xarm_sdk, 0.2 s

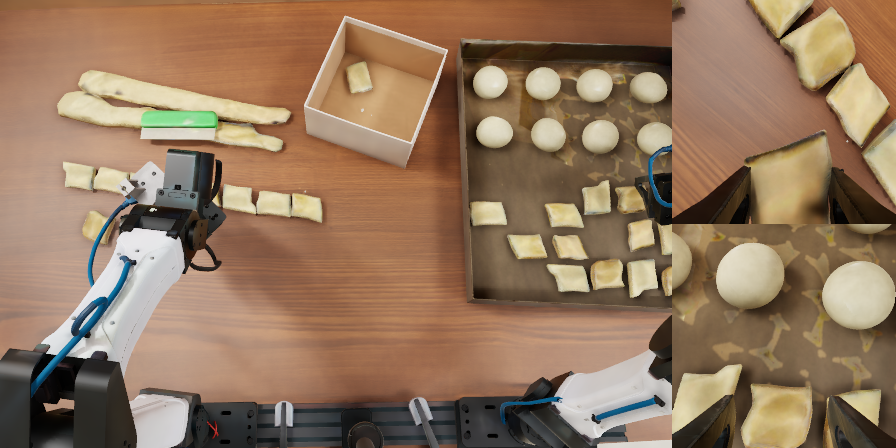R 352 -477 85, 63 9 -77, 13 -99 -1, 47. L 303 261 76, 34 26 -90, 69 -72 5, 37. Camera 38 27 919, 29 0 -96, -2 -100 -1
right.set_servo_cartesian([351.7, -477.0, 85.2, -179.5, -39.3, 7.2])
right.set_gripper_position(427)
left.set_servo_cartesian([302.6, 260.6, 76.2, 176.5, -25.3, 45.2])
left.set_gripper_position(329)

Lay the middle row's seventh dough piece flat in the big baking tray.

right.set_servo_cartesian([351.7, -477.1, 85.2, -179.4, -39.3, 7.2])
right.set_gripper_position(439)
left.set_servo_cartesian([287.1, 217.9, 69.4, 178.1, -22.7, 31.7])
left.set_gripper_position(317)
